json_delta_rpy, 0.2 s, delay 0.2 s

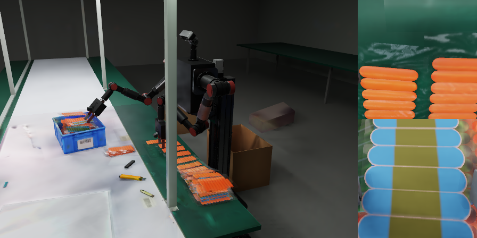R 700 -318 175, 70 10 -71, 14 -99 0, 63. L 280 41 73, 0 0 -100, -3 -100 0, 70. Base. Head 0 48. Camera 846 1812 925, -34 -88 -34, -93 36 0

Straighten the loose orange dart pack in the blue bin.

{"right": {"position": {"x": 0.4, "y": -1.4, "z": -0.5}, "rotation": {"roll": -0.2, "pitch": 0.0, "yaw": -0.2}, "grip": 1.00}}
